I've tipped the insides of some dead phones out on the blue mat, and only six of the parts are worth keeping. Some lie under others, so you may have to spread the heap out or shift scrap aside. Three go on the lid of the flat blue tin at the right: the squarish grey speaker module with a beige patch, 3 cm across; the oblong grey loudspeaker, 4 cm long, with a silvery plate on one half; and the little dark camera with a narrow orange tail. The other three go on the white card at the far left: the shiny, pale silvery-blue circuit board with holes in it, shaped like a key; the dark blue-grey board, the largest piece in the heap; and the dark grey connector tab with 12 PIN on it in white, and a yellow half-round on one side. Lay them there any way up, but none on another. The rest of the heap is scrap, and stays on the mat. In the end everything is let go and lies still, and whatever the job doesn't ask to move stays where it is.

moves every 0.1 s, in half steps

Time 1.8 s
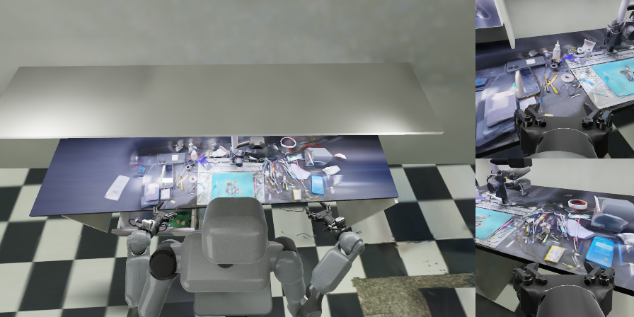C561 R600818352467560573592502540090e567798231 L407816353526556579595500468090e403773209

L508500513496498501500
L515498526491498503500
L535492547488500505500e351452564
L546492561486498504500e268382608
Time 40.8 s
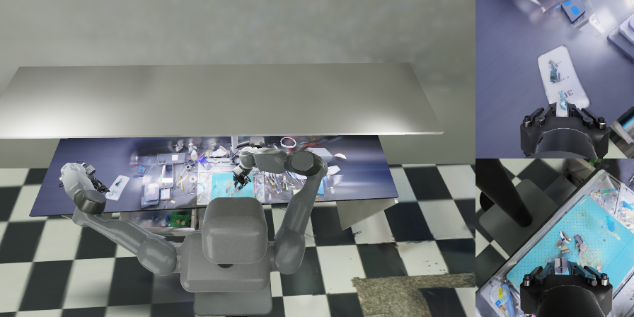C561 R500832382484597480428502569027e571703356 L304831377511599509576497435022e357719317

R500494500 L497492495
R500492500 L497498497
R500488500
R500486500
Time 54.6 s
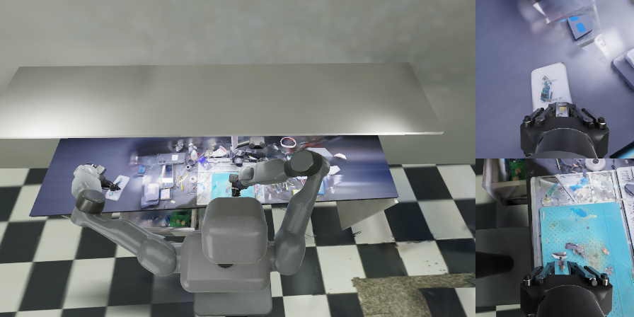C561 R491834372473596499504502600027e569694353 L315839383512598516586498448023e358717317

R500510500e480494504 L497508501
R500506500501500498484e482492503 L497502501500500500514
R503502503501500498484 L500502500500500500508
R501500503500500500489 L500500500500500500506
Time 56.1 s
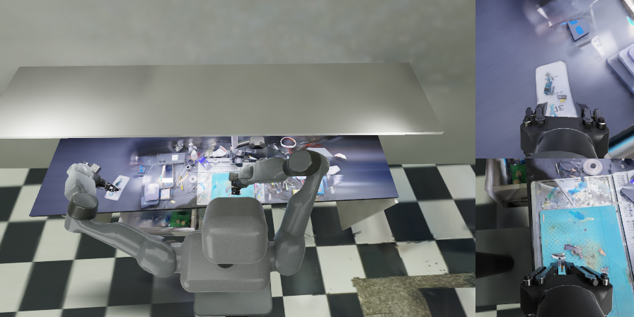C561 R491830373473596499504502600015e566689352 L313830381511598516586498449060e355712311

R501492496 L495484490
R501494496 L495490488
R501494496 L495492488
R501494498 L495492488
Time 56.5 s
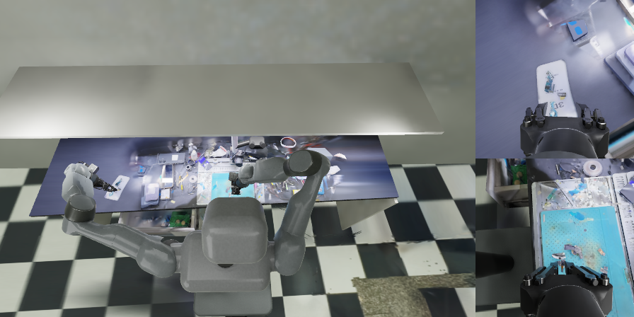C561 R491829373473596499504502600015e567687351 L313827379512598516586498449060e355711309

R501494498e490488497 L495492490
R499492497e490488497 L497494491
R501494498 L497494491
R501498498 L497496491
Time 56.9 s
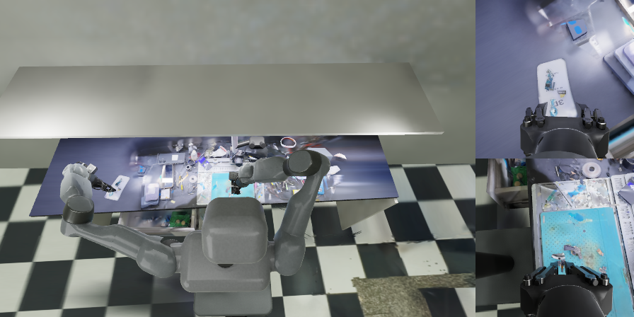C561 R491828373473596500504502600015e566686351 L312826378512598516586498449060e354710307

L498500493
L499502496
L499502496
L499502496
L499502496
hold
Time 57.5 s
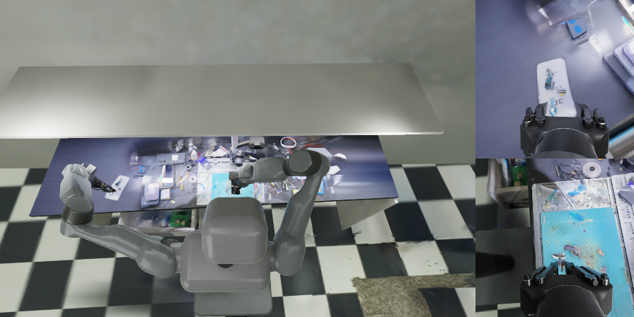C561 R491828373473596499504502600015e566686350 L312826378512598516586498449060e354710307

hold
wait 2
R515492500
R527484502500504500500
R553474511500508500500
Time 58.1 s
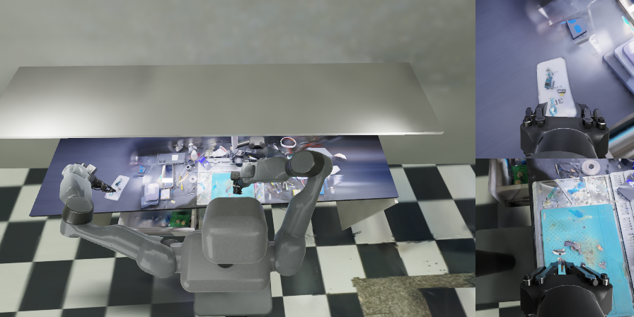C561 R495826372474596499506503600015e569684348 L312826378512598516586498449060e354710307

R572468512500508500500
R601466520502508501500
R617466521502508501500
R629474523502510501500
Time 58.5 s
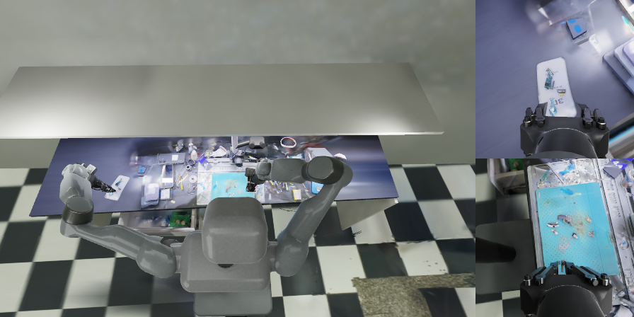C561 R515820375474597500510503599015e582679338 L312826378512598516586498449060e354710307

R629478523501510503500
R632488521501510503500
R632492526502512501500e585520433
R633496524502512501500e582528434
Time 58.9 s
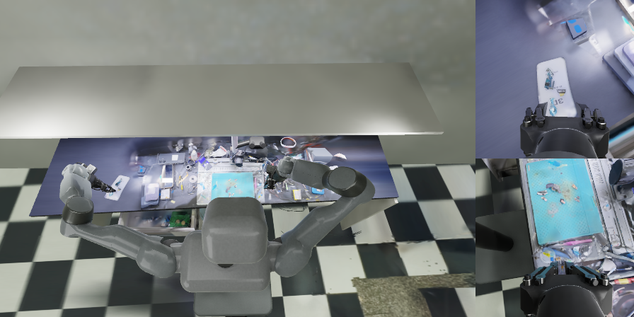C561 R541818378475597501515503599015e596680325 L312826378512598516586498449060e354710307

R631498525503512503500
R633498524501510503500
R635498524502510501500
R635498524503510499500e560544444
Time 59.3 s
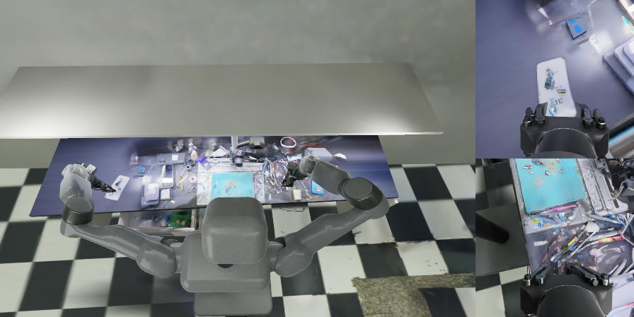C561 R567818381475597502520503598015e607684315 L312826378512598516586498449060e354710307

R636500523502510501500e563556442
R629504524503512503500
R633508524502512501500
R634512520500510500500e539560470
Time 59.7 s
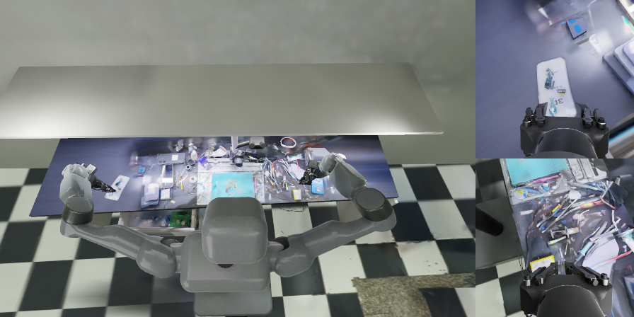C561 R593818385475597504525503597015e615692307 L312826378512598516586498449060e354710307

R637518519500508500500e540570475
R616524518503510503500
R606528515502510501500
R583526510500508500500
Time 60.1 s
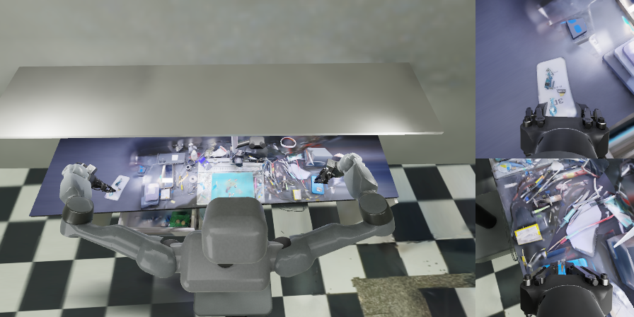C561 R615822388474596506530502595015e620702306 L312826378512598516586498449060e354710307

R569524507501508498500e507532511
R545518504e507524504
R529514501500504500500
R513508500
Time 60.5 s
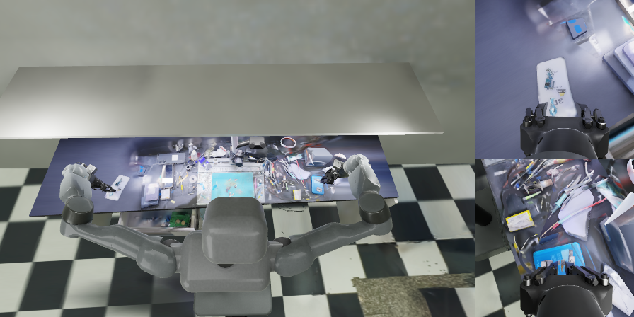C561 R623825389475597507533502594015e620706308 L312826378512598516586498449060e354710307

R504504499
hold
hold
R488510505
R477522507
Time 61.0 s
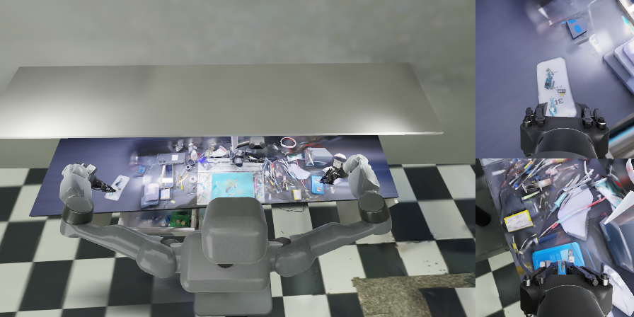C561 R622827389475596507534502594015e620706308 L312826378512598516586498449060e354710307

R476530503
R481530500
R490526499
R496522501
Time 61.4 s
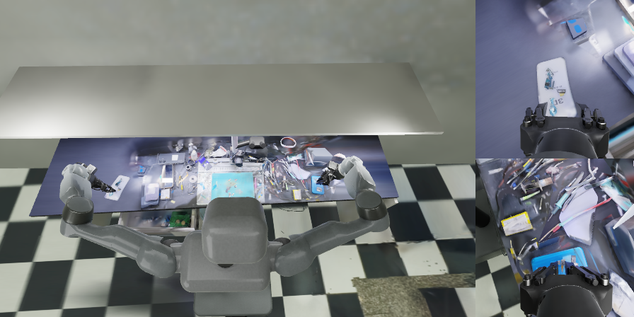C561 R619832389475596507534502594015e620707311 L312826378512598516586498449060e354710307

R499516502
R499510502
R499504502500500500514
R499500502500500500508
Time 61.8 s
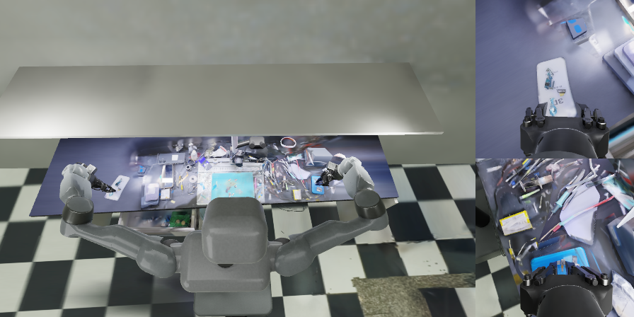C561 R619834389475596507534502594021e619708312 L312826378512598516586498449060e354710307

R501498503500500500505
hold
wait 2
R500496500
R500492500
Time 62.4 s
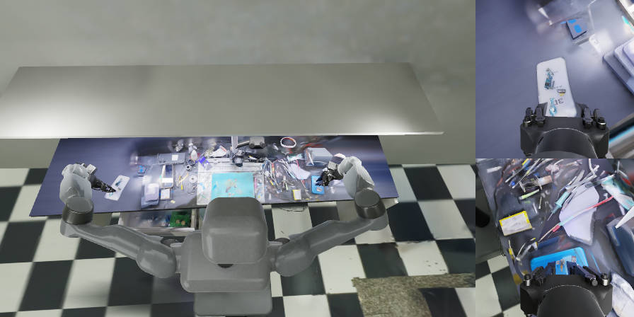C561 R619833390474596507534502594024e619708311 L312826378512598516586498449060e354710307

R505468497500500500536
R510446495500500500536
R529434495502500501526
R544434489502500501508e517500453
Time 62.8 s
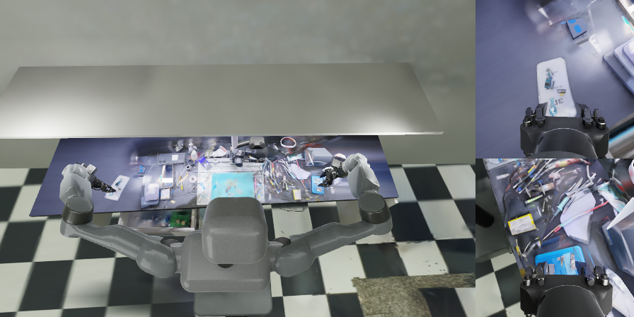C561 R622823388474596506533503594058e620705307 L312826378512598516586498449060e354710307

R534460492e513506466
R512486502
hold
hold
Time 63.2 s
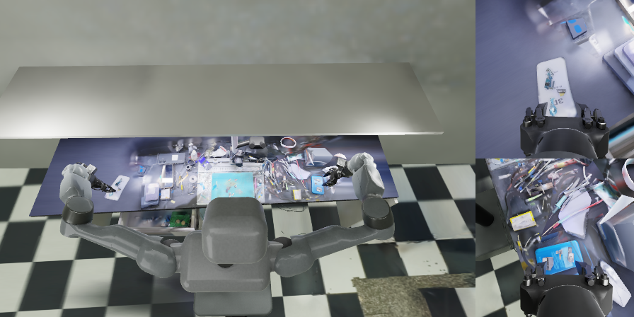C561 R625819388474596507533502594059e622706304 L312826377512598516586498449060e354710307

hold
hold
hold
hold
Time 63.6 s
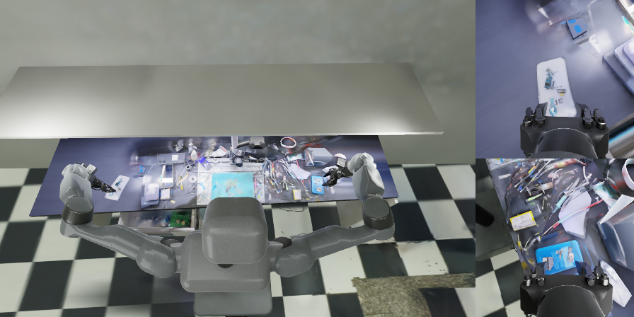C561 R625820388474596507533502594059e622706303 L312826377512598516586498449060e354710307

hold
hold
hold
hold
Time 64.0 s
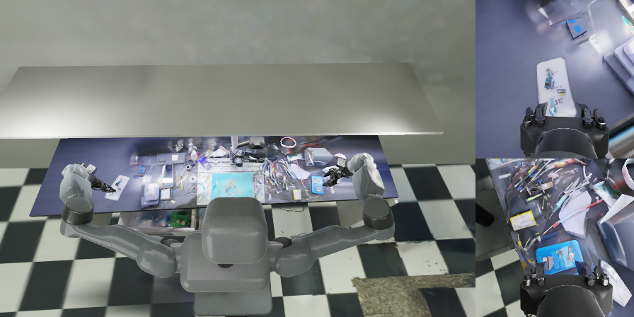C561 R625820387474596507533502594059e622706303 L312826377512598516586498449060e354710307

hold
hold
hold
